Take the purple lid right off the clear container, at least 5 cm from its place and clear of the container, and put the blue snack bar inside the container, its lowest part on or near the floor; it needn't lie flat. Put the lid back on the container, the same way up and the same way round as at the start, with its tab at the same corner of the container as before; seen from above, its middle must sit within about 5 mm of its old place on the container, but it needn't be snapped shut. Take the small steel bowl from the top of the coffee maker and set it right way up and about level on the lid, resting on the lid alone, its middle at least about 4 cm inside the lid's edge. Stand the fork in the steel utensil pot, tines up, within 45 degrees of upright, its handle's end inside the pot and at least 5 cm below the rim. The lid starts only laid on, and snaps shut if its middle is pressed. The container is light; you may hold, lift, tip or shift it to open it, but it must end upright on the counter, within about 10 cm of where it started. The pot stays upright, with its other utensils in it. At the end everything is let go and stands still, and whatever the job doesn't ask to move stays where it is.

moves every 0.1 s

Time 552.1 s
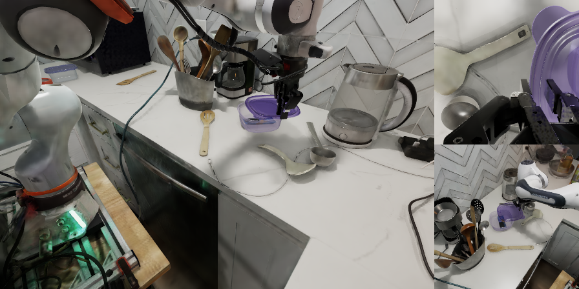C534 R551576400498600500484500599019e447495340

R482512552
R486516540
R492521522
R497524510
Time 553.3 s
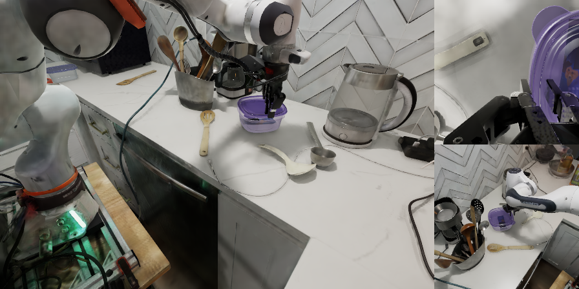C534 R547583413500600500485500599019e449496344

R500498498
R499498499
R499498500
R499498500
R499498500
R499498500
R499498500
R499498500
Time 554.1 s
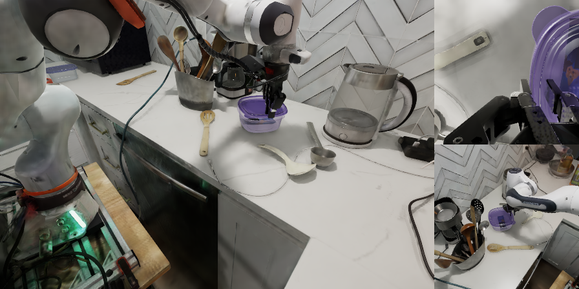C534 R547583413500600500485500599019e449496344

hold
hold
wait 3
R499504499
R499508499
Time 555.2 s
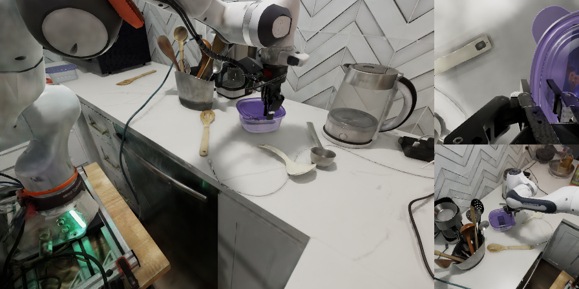C534 R546585412499600499484501599019e449496344

R504513502
R505512502
R505510502501500499514
R505508503501500499510
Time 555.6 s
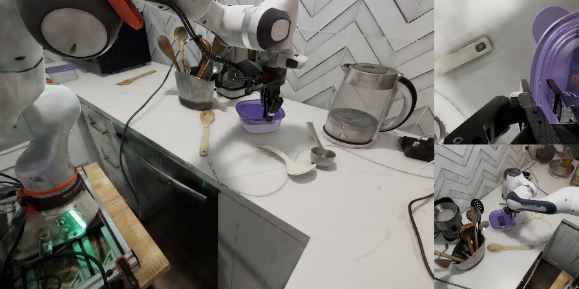C534 R545587412500600499484501599023e449496344

R505507503502500499510
R505506503
R505506502
R505505502
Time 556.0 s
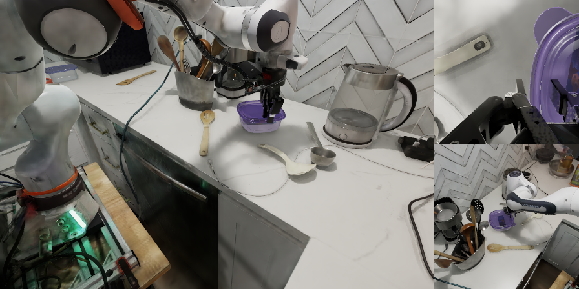C534 R546587412501600499484501599029e449496344

R504505502
R502503502
R502501502
R501500502
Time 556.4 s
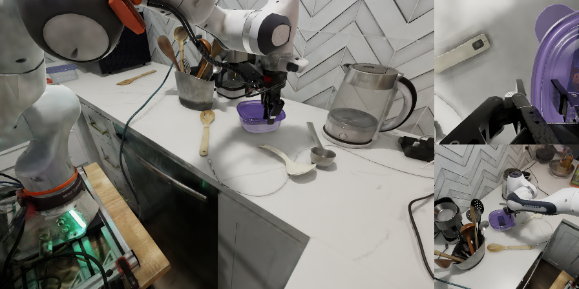C534 R546589412501600500484500599029e450497343

R501498502
R501498501
R501498501
R501498500
R502498500
R501498500
hold
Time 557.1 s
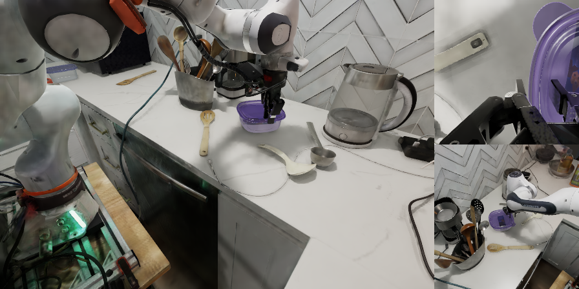C534 R547588413501600501484500599029e450497343

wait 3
R499491499
R499480499
R499459501499498500500
R496440504499496500500
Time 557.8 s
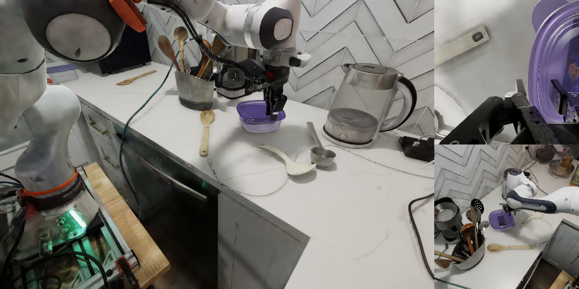C534 R548585413502600501484499599029e450497344

R494420512499488497500
R492408520499482494500
R489403525499476492500
R486403528498473491500e478480511
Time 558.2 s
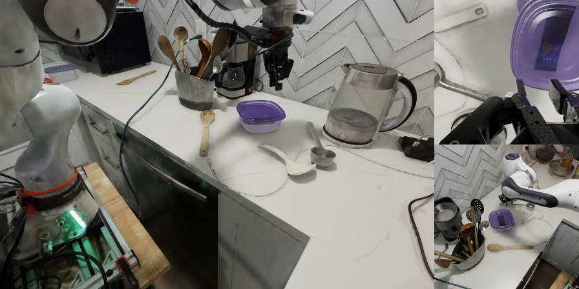C534 R550558420511599501469502595029e445492348

R481408533497472491500e479482513
R478413537496472490500
R475419541494472490500
R472422545493473489500
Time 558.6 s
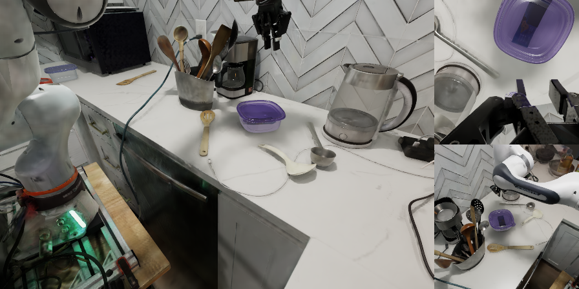C534 R545532433522597504446509584029e440488353

R467426550492474489500
R464429553492475489500
R458436557491474489500
R454442559490473488500
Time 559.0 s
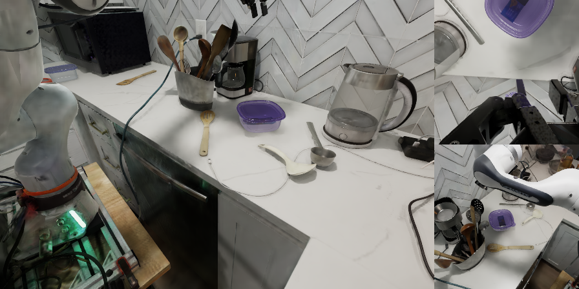C534 R536511451533594505430521568029e436485362

R446455562489472487509
R440466563487472486509
R434483561486472486507
R430497559485473486500e477490513
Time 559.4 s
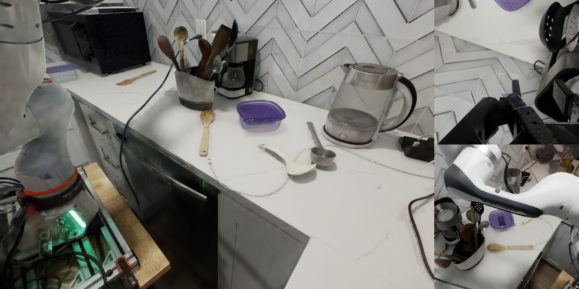C534 R519501472544590507419536546038e431483370

R428513556484474485500e476490508
R429526555484475485500
R433532552485477485500
R437534549486478486500
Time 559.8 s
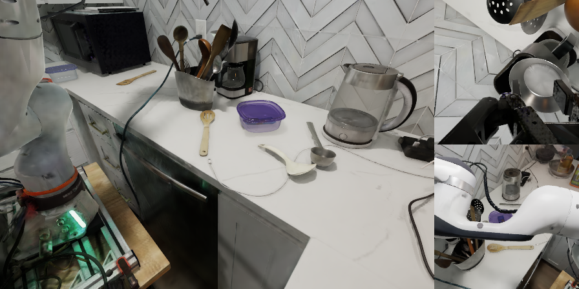C534 R498505490553584507417551522038e426481374

R448533542487481487500
R459533536488483488500
R479535526489484489500
R494537518489485490500
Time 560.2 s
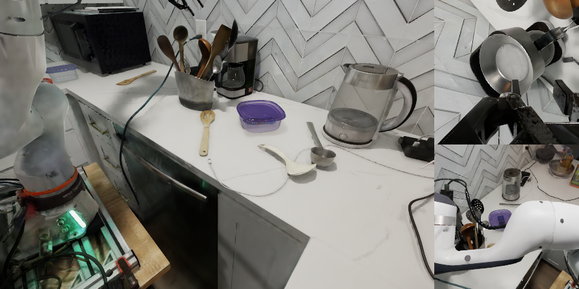C534 R486513500560580507420560506038e423481378

R505534510491488492500
R509530505493490494500
R505521504495492496500
R501514503496494498500
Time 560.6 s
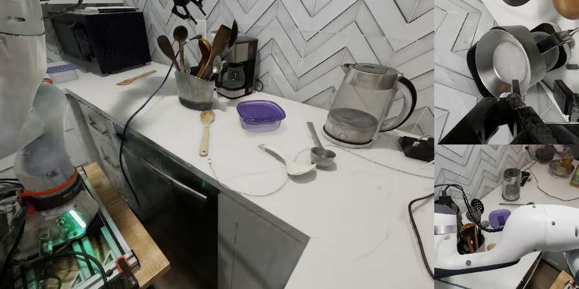C534 R488520502565576506424565496038e424482379

R499509502497495499500
R498507502498495499500
R498507502498496499500
R498507502498496499500
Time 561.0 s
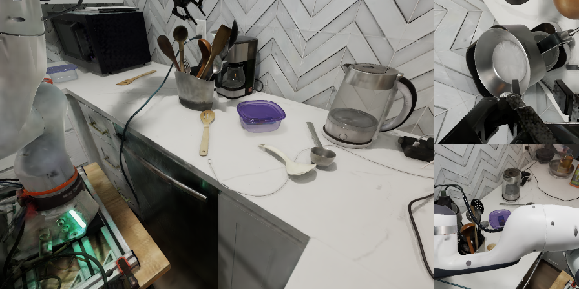C534 R488521502565576507424565494038e424482379

R499506501498497499500
R500504500
R501502499
hold
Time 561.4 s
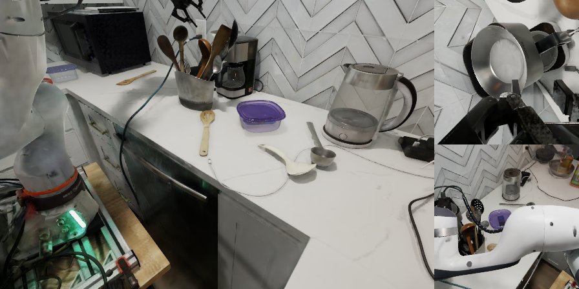C534 R488523503565576507425565491038e424482378

hold
R499498499
R499498499
R499498499
R499498499
hold
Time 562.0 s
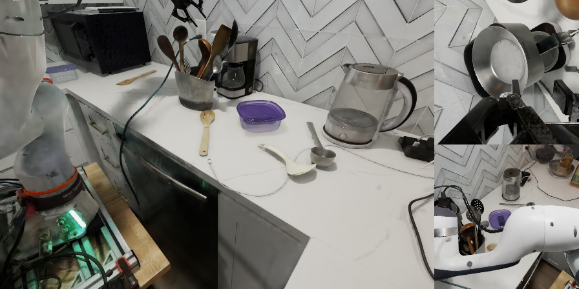C534 R488522502565575507425566491038e424482378

hold
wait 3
R506506502
R512511504
R520517506
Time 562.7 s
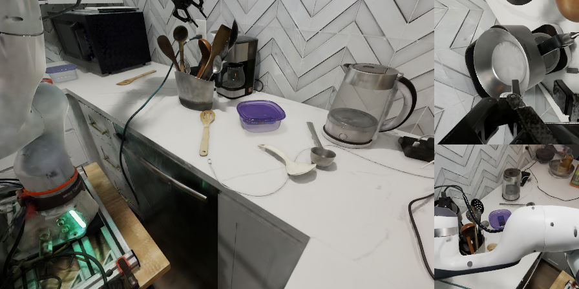C534 R489523502566575507426566491038e424482378

R524522509
R521522511
R517522512
R513520512
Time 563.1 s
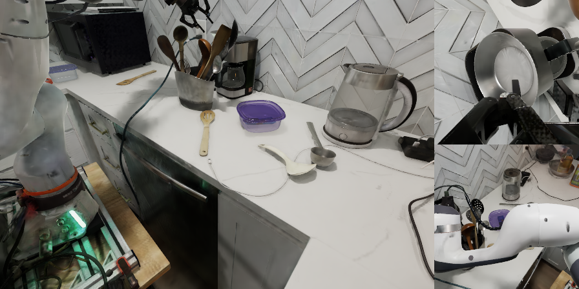C534 R495527502566575506426567491038e427483379

R509515511
R508513510
R507512510
R508511510
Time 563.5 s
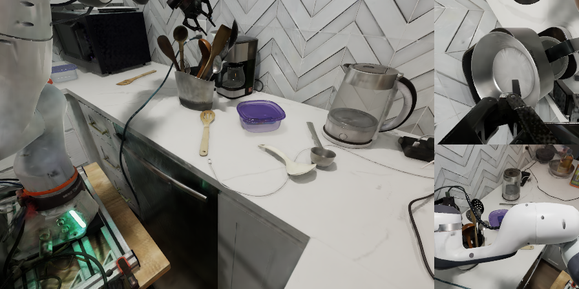C534 R498531502566575506426566490038e429485380

R506510509
R506511509
R507511509
R507511509
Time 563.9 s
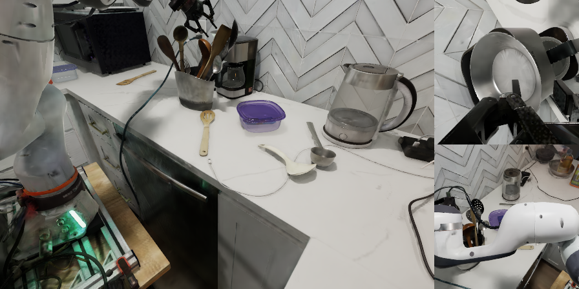C534 R499532502566575506426566490038e430485380

R505510509
R504508509
R502507509
R502505509
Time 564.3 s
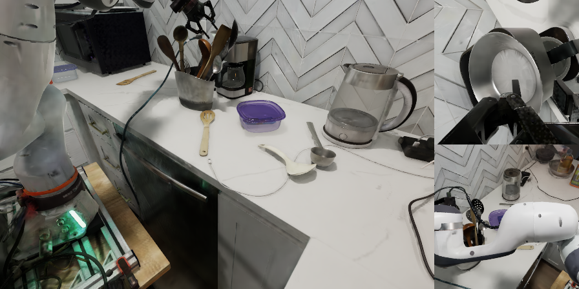C534 R500533503566575506426566490038e431486380

R502505509
R502505508
R502504507
R502502506
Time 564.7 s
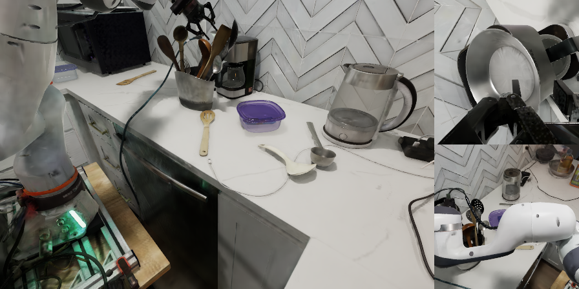C534 R500535504566575507426566491038e432486381

R502499504
R501498502
R501498500
hold
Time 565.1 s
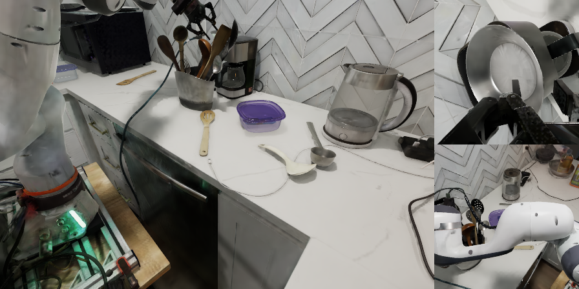C534 R501535505565576508425566492038e433487381

hold
hold
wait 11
R499500498499500500462
R499500498500500500462
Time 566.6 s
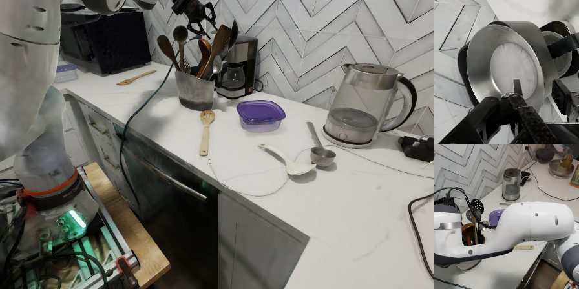C534 R501535505565575508425566491031e433487381

R499500498500500500465
R499500498500500500475
R499500498500500500484
R499500498500500500493
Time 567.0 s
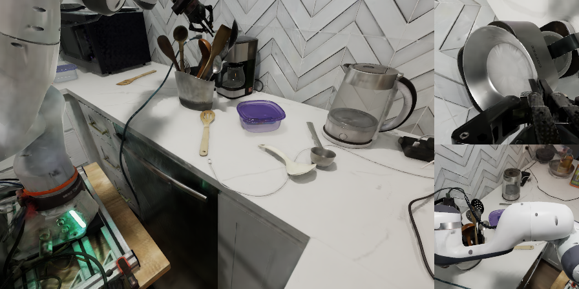C534 R501535505565576508425566491003e433487381

hold
hold
hold
hold
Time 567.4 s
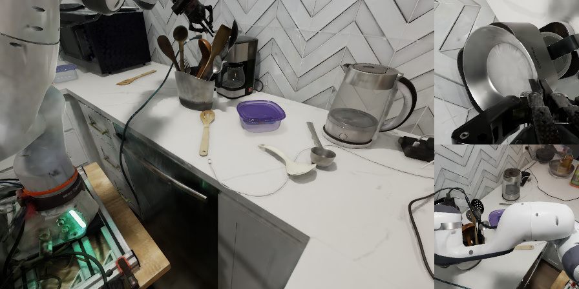C534 R501535505565575507425566491003e433487381

hold
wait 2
R497491501
R495481501
R496470498
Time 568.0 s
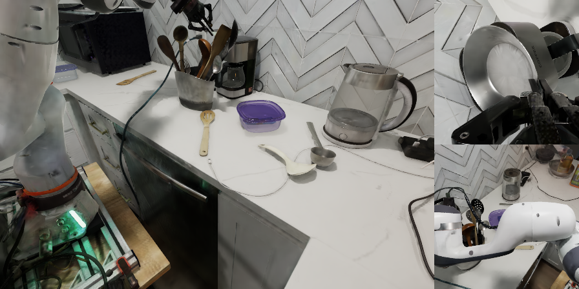C534 R500533505566575508426566491003e432486381

R499461495500499501498
R513458488499497501498
R526459482499494501498
R544458472499491502498
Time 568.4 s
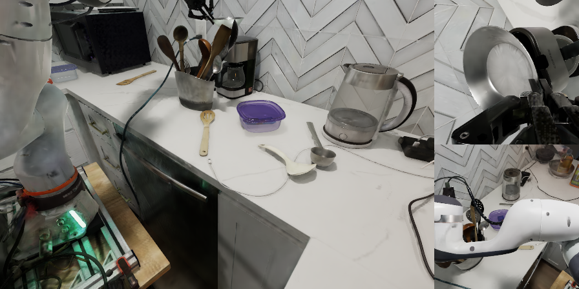C534 R503521501566575509426567488003e430484377

R556456467500488502498
R566459460502485502498
R570463455503483502498
R569478449503483502498e530511448
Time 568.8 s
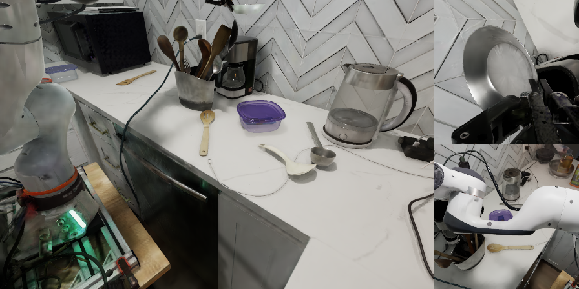C534 R522509486565575514428567479003e432483367

R566492447503482503498e535517444
R561510445504481503498
R558521444504480503498
R547534442505479502498
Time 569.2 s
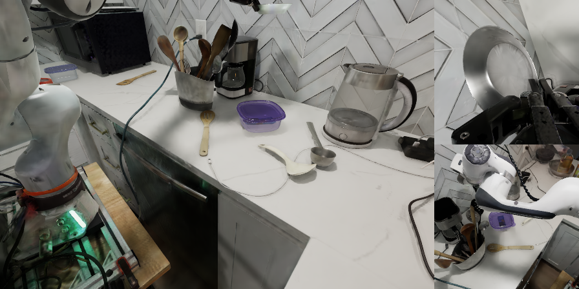C534 R541511465561576522431565467003e438486350

R538542442505479502498
R520553445506479501498
R507560447506479501498
R490567453506479500498
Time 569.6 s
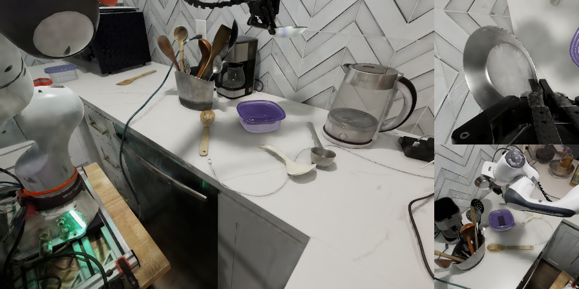C534 R550527444555578530435562456003e441494330

R478570458507479500498
R469571463507480500498
R464570465507482499498
R465566471508483499498
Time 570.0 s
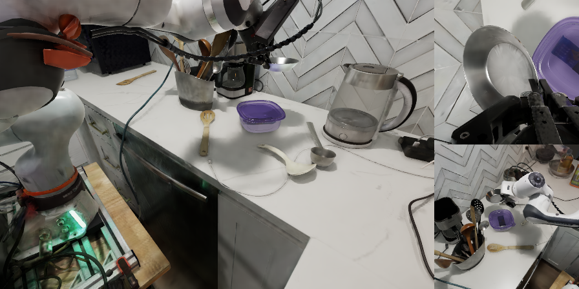C534 R544548430549579536441561447003e439502313

R468563476508484499498
R476555487508484500498
R482548495508485500498
R490535504508488499498e508536480
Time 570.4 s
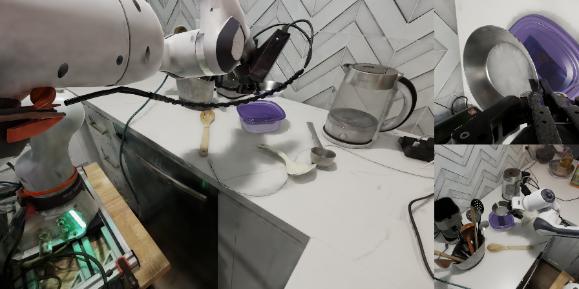C534 R536568420543579544448561441003e435512300

R495525509507490499498e510530488
R498513511506493499498
R500505511505496498498
R502500511505497498498
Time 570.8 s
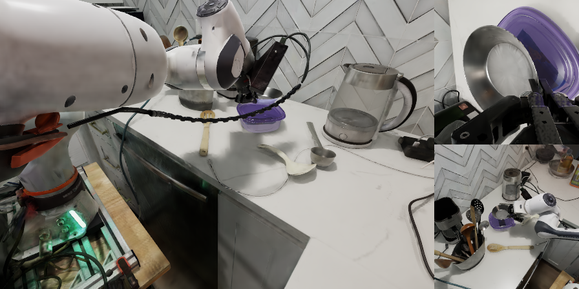C534 R535573420541578547451562439003e435515298

R502499511505497498498
R503500510505498499498
R503500510505498499498
R502500508505498499498
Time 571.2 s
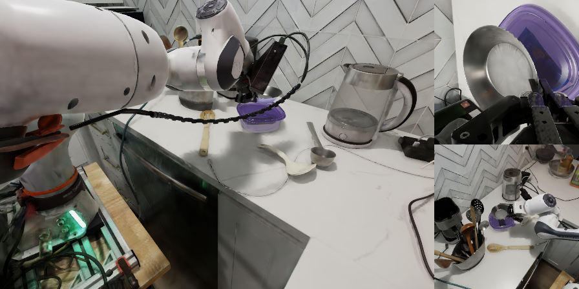C534 R535573422541577549452564440003e436516298

R502500506504499500498
R503500503
R503499501
R503498500
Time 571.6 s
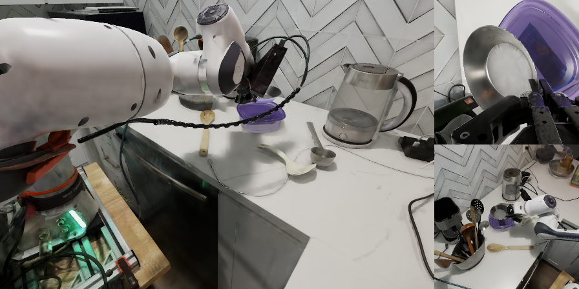C534 R535573423540575552453566441003e437519297

R503498499
R502499499
hold
hold
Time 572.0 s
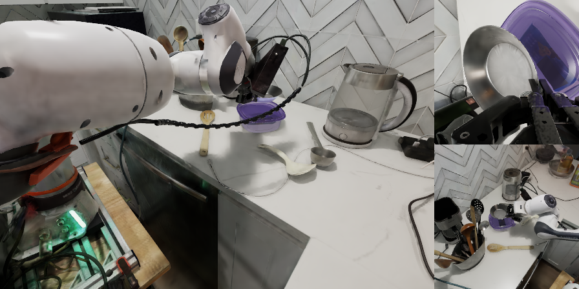C534 R535573423540575552453566442003e438520297

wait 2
R500509498
R500516497
R499518498
R498519499
R498516500
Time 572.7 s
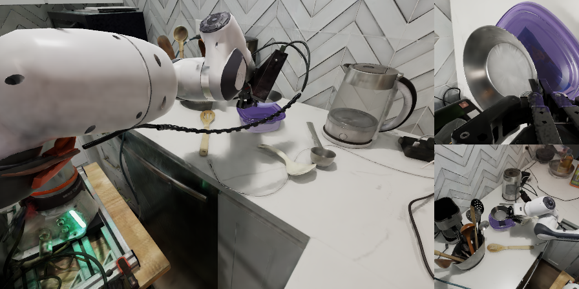C534 R536578422540576551453565440003e438520298

R497514500
R497512500
R496509500
R496509501
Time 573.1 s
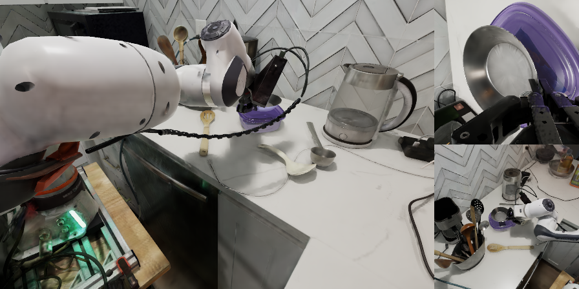C534 R536581422540576551454565440003e439521298

R496509501
R496510501
R496508501
R496505501501501501518
